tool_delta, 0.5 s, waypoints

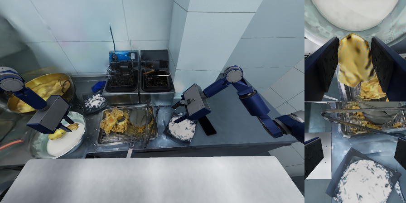R 129 483 314, -56 83 -1, 1 1 100, 86. L -450 522 257, 1 100 0, -3 0 100, 35. Base. Head 0 50. Camera 713, 0 77 64, 100 0 0

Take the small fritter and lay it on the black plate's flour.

R616468559498490501500 L316501473500501501498 B500500500 E500499
